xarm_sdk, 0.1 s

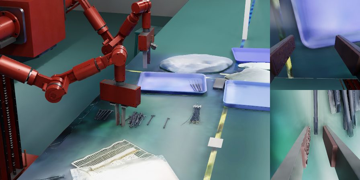R 446 -139 12, 0 0 -100, 98 -20 0, 18. L 405 409 80, 2 0 -100, 2 -100 0, 60. Camera 970 -1670 831, -27 88 -39, 96 29 0
right.set_servo_cartesian([446.1, -139.0, 12.1, -179.8, -0.1, 78.3])
right.set_gripper_position(163)
left.set_servo_cartesian([404.9, 409.4, 79.7, -179.9, -1.0, 1.3])
left.set_gripper_position(539)

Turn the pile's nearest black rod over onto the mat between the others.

right.set_servo_cartesian([445.7, -138.9, 11.7, -179.8, -0.1, 78.0])
right.set_gripper_position(0)
left.set_servo_cartesian([404.9, 402.5, 100.8, -182.5, -1.0, 0.7])
left.set_gripper_position(297)
